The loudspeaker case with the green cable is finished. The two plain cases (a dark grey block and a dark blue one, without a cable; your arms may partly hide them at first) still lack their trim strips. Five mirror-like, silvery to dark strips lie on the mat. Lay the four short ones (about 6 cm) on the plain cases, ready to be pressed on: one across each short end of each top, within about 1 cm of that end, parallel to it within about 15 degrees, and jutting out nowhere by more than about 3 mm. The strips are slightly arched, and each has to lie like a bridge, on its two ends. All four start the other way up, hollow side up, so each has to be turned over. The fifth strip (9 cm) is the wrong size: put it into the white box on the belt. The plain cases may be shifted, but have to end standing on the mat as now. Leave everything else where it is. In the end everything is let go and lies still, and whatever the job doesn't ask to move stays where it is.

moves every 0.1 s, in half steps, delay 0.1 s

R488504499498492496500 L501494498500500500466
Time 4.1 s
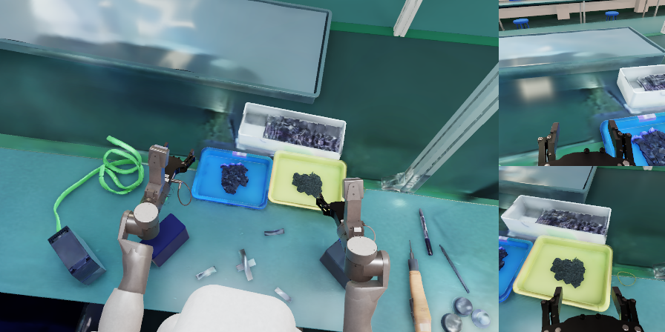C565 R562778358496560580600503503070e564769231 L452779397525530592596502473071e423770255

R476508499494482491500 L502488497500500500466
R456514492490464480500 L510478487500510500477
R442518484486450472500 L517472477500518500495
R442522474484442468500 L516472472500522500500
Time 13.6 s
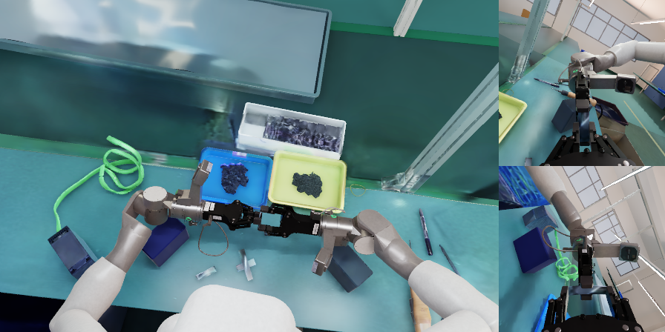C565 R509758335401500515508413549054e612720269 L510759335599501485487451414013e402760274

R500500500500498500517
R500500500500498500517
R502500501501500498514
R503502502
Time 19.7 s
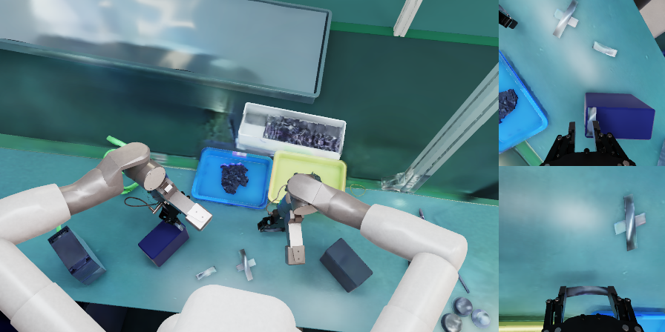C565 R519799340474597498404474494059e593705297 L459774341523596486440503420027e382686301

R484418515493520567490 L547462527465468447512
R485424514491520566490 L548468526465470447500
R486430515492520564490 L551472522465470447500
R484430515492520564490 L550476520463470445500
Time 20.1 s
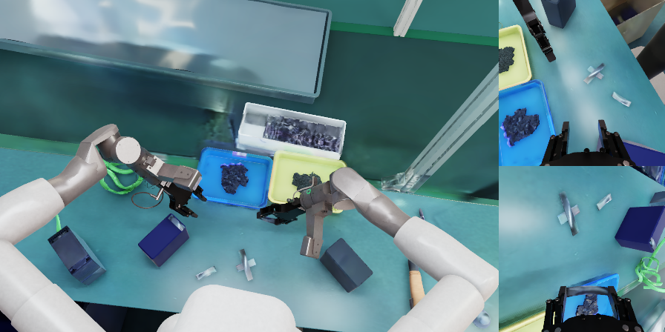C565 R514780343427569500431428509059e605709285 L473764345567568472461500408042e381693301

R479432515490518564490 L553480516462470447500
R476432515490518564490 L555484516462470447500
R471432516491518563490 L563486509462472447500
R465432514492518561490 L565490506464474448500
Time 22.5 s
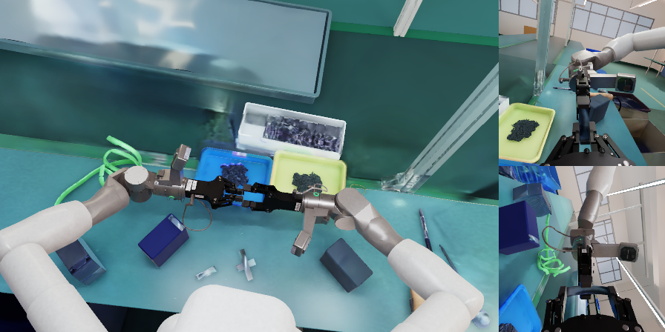C565 R498755349401500515504403525059e604725280 L499756349599501486486475404014e386715304

hold
hold
L501500498498500499506
hold
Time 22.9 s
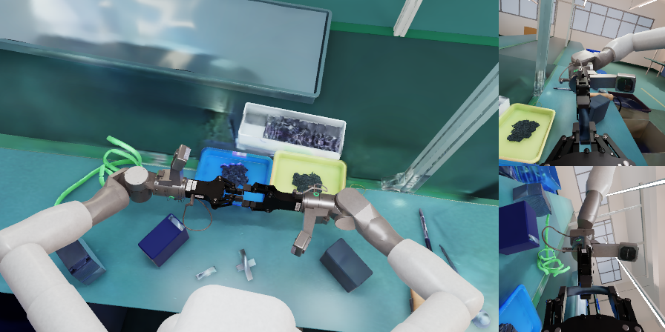C565 R498755349401499515504403525059e604725280 L499756349599501486486475404014e386715304

hold
hold
hold
R500500500500500500514
R500500500500500500512
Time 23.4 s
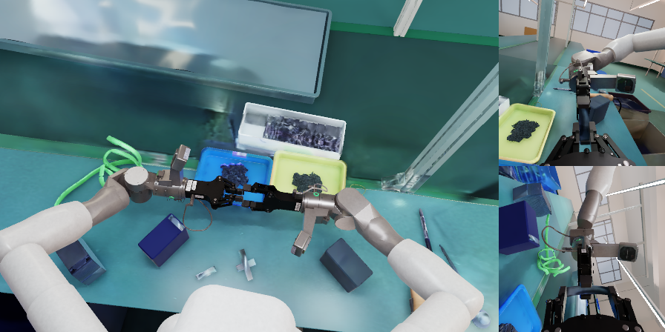C565 R498755349401500515504403525060e604725280 L499756349599500486486475404014e386715304

R500500500500500500510
hold
R516502495501498496500 L481504506502500504500
R532506491500496493500 L464506508504502508500
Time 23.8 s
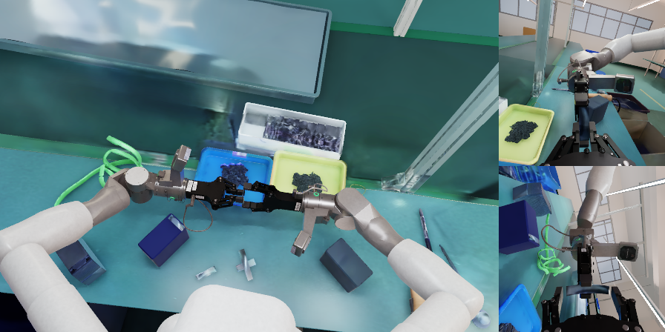C565 R499755348401500514503403525069e605723279 L499756348599500485485475404014e385713304

R539532477503486470500 L435518504515512531500
R537556460504478448500 L416526495525520551500
R518556459507474440463 L412518492530524557500
R501556458508472439463 L416516483532526558500
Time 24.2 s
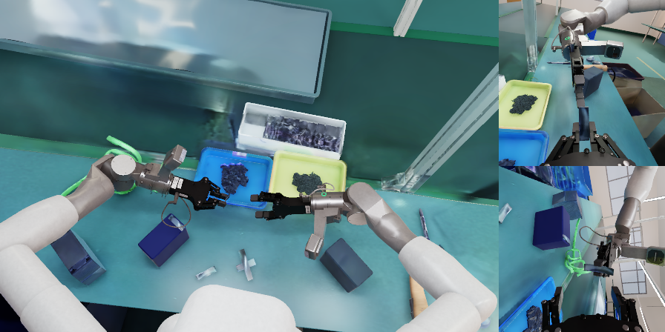C565 R506766342405532502470407522058e606717281 L483762346591533474479482404014e381706301

R487554458506468438474 L419514478533528557500
R481552461508468436493 L422512474533530557500
R479552465508468436500 L423512470536532556500
R479554465506468438500 L423512466537534555500
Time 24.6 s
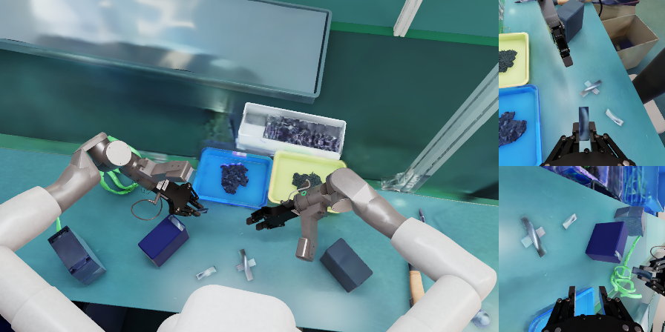C565 R503779334431571486428431508033e600707290 L466768340561573469463492408014e377695297

R478556466508468436500 L420514460536534552500
R479560467508468436500 L418516457538534550500
R481564469506468438500 L412522450539532549500
R484570471506470438500 L410524443540532547500
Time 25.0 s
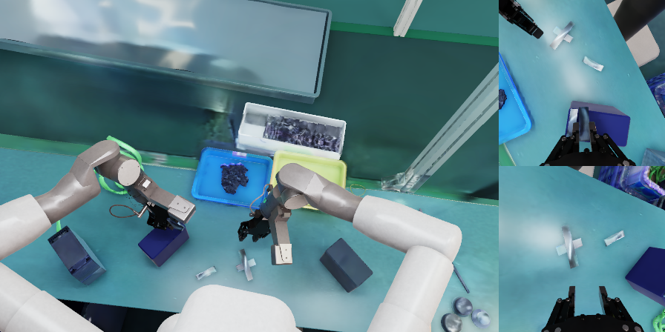C565 R500791328474594479405471487033e581699304 L448773332521596483443498418014e373690290

R487566478504474448500 L422526444533526537500
R490562483504478458500 L438528449525520526500
R497550490502490477500 L461526466513510512500
R496536489499496494500 L484522478
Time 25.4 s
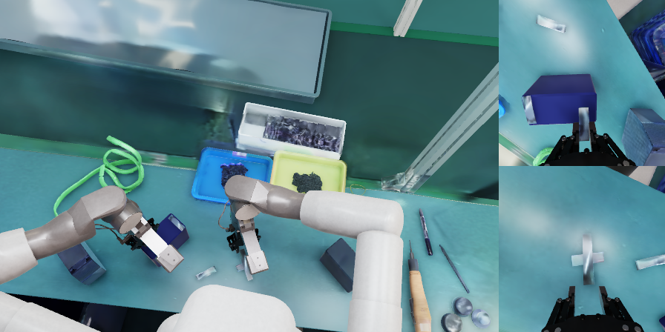C565 R499802325504598481403499474033e561699311 L435778324500600500432500427014e368691281

R501520498 L492512497
R501508496 L497506498
hold
hold
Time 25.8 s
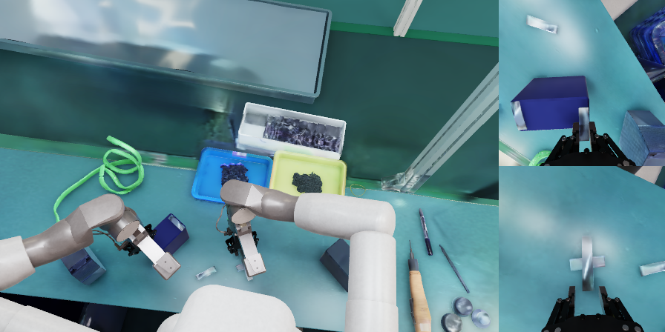C565 R498805325505598481404500473033e559701312 L433780322499600500431500427014e367692278

R500508493 L499506502500498500500
R500516490498496499500 L498512503500496500500
R501522488 L496518505
R500524490 L498520503
R500520493 L497516500
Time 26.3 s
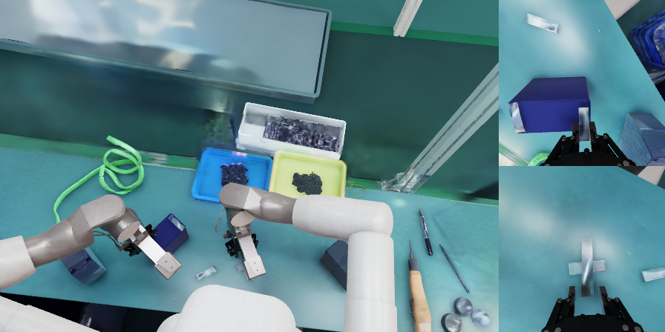C565 R498808323506598481404500471033e558703312 L433782323500600500432500426014e367693279

R500518493 L497514500
R501512496 L498510503
R501508496 L498506503
R501504498 L498502503
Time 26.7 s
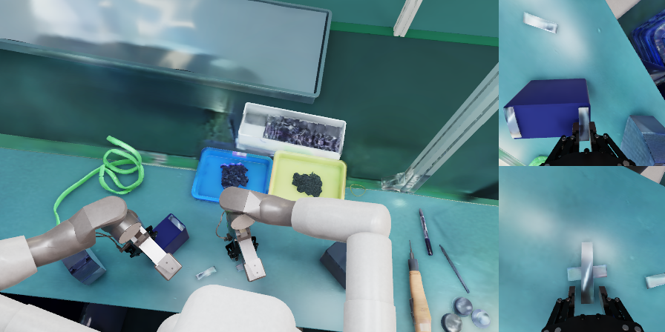C565 R498811323506598480404500471033e558705311 L433785323500600500432500426014e367693280

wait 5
R500502500 L500502500
R500504500 L502504501
L500504500500498500514
L500502500
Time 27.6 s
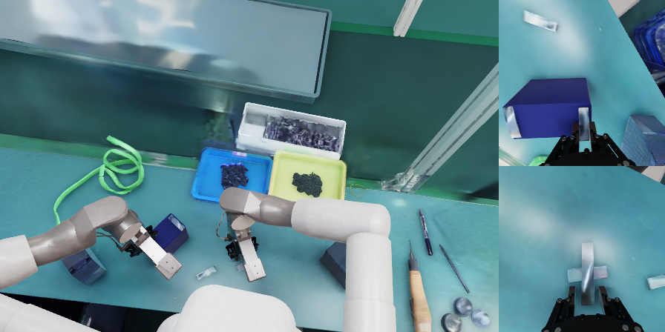C565 R499812322506598480404500472033e558705311 L433785323499600501433500426015e367693280

L501500498500500500507
hold
hold
hold
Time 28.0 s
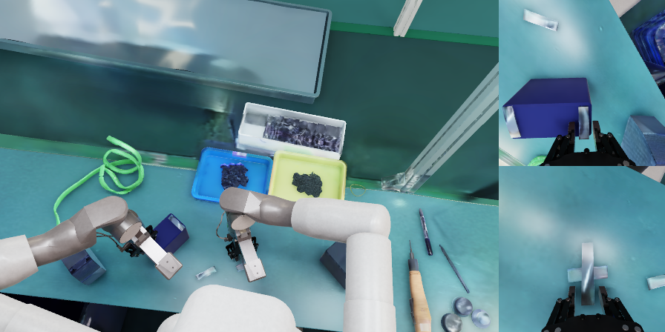C565 R499812322506598480404500472033e558705311 L433785323499600501433500426025e367693280

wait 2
R500502500500498500490
R500504500500498500490
R500504500500500500479
R501502498500500500484
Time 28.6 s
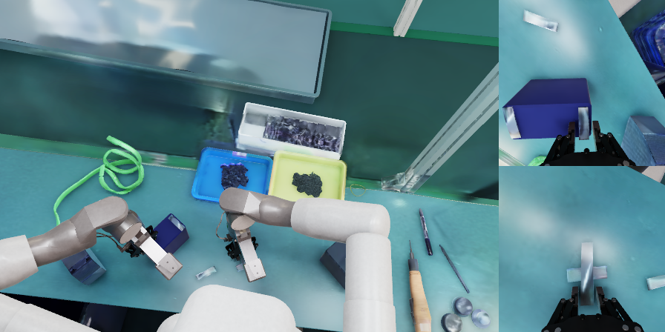C565 R498812322506598480404500471022e558705311 L433785323499600501433500426025e367693280

R500500500500500500491
R500500500500498500492
R500500500500498500492
R500500500500500500492
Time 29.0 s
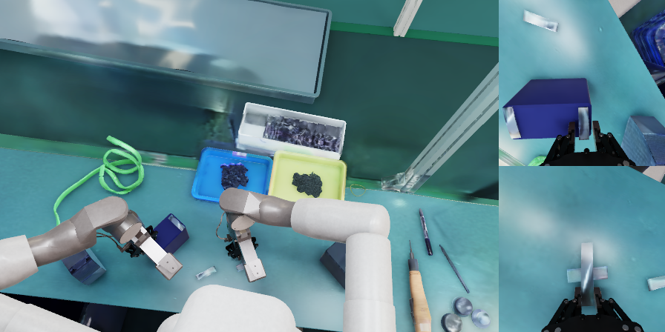C565 R498812322506598480404500471017e558705311 L433785323499600501433500426025e367693280

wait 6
R503484502500502500490 L500488500
R505466506500506500490 L500476500
R517442530502532504490 L517450497501504498500
R530430550501556508490 L529432494503508500500
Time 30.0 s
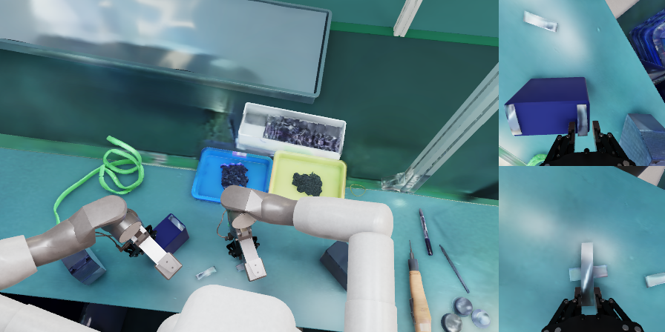C565 R499808323504598479403499477017e560703311 L434782322499600500433499426025e368692280

R544434568501566508490 L553440492506512502540
R548444570501568508490 L572456486508514503540
R549454568500570510490 L581480478506516505534e554440578
R547460567500570510490 L585496476506518505515e570436584
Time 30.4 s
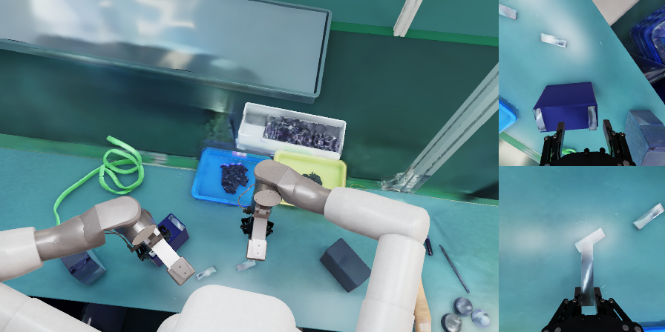C565 R507797335489597481403494524017e574697308 L445772319498600503428500431061e372687287

R546466566500570510490e557482473 L577518477505518506505
R544466565502570511490e553484472 L575532476506518505500
R548470566501570508490 L567550473504518505500
R545472561501570508490 L562562474502518504500e597498577
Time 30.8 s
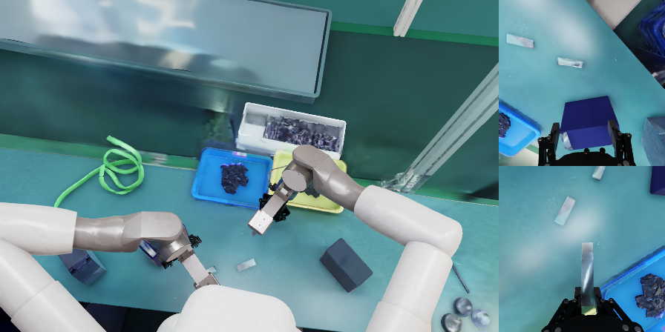C565 R518790349473596492433488573017e587694302 L462777315495599509419501441070e390680306

R542474561500568510490 L547574483502516504500e591512565
R543474559500568510490 L532580487502514507500
R542476561500570510490 L522586487501510506500
R540478557500570510490e535522473 L516588489502510504500
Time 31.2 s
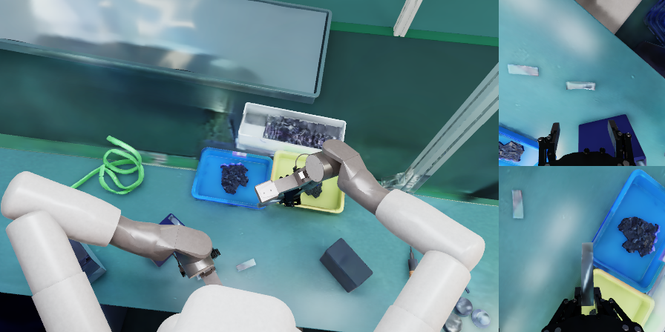C565 R526786360467594505472485595017e594695297 L470790313494599512414501449070e404683317

R540480557500568510490e531528475 L506576492
R538482556500568513490 L500564493
R542482558502568511490 L498542499e504542505
R543484559500570510490 L497528498e494534501
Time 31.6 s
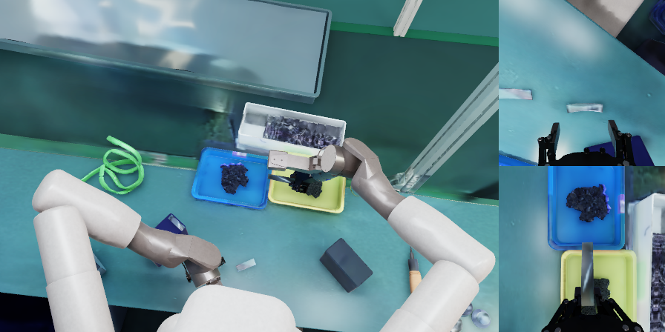C565 R534782372468592522523485596017e599699293 L472804312493599513412500452070e411692321

R542484561500570510490 L498514499
R542486561500568510490 L499504502
R544488562499568512490
R542490564499568512490
